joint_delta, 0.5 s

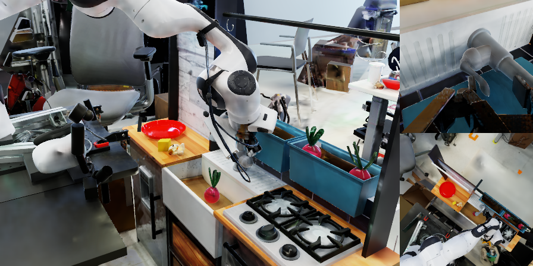R joints -17 68 -19 -71 74 123 -71, 701 -264 215, 41 47 -78, -5 87 50, 49. Camera 48 -1166 735, 44 81 -39, 88 -48 0

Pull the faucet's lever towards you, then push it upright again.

R502526500528518514496499
